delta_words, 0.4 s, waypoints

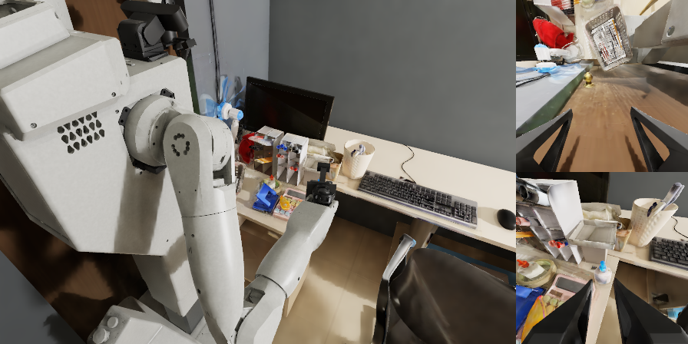R 236 720 825, 16 44 88, 98 -1 -18, 32. L -305 343 1051, 2 100 -2, -49 -1 -87, 89. Camera 832, 0 62 78, 100 0 0

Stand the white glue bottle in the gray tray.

R right 8 down 24 away 52 tipaway 1
